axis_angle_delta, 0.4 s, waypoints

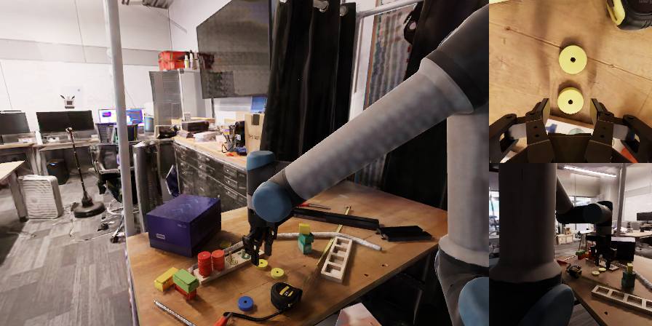R 479 19 37, 0 0 -100, -9 100 0, 50. Camera 48 473 471, 71 -66 -24, -68 -73 -3

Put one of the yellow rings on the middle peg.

position: 0.0 0.1 -1.6; rotation: -0.53 0.82 -0.22 0.1; gripper: 1.0
